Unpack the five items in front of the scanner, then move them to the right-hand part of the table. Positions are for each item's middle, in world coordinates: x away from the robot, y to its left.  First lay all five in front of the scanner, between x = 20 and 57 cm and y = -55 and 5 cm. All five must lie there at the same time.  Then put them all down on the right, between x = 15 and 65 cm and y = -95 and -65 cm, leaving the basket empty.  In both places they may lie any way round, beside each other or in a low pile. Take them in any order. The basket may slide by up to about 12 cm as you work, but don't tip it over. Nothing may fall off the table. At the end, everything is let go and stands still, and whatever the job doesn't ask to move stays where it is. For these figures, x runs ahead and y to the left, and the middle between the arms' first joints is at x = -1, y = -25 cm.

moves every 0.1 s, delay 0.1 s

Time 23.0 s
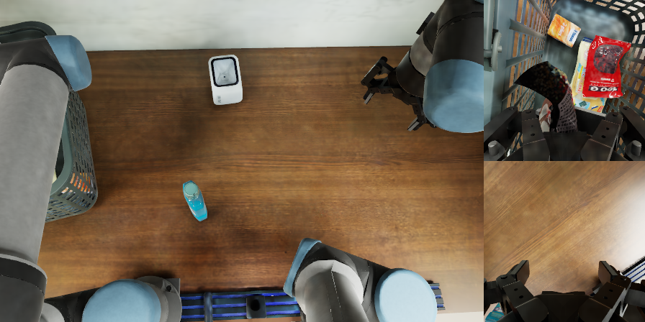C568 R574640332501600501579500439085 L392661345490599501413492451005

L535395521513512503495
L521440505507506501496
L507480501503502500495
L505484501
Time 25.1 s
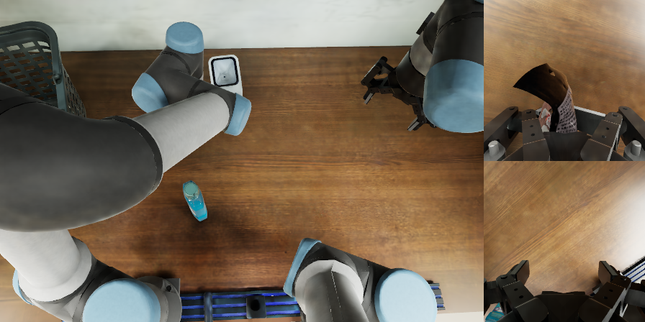C568 R574640332501600501579500439085 L471710363492599486405488470004

L499502499
L499502499
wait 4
L500506500
L500511499
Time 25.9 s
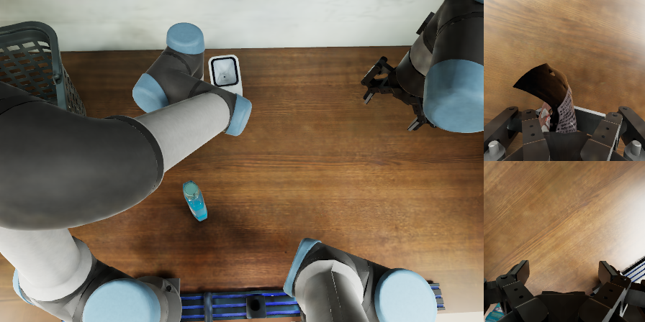C568 R574640332501600501579500439085 L470710363491599486406488470004

L500514499
L500512499
L500509500
L500505500500500500540
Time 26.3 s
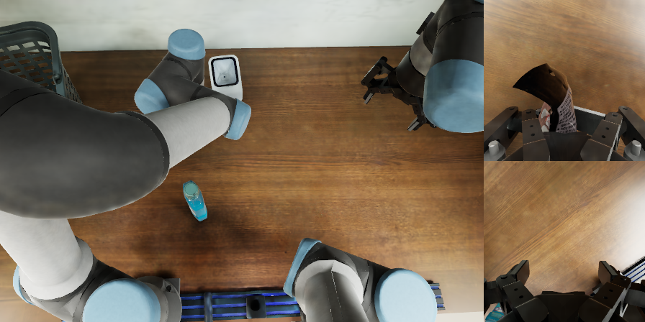C568 R574640332501600501579500439085 L470715362491599486406487469004

L500501500500501500540
L500500500500501500540
L500500500500500500540
L501500501500500500540
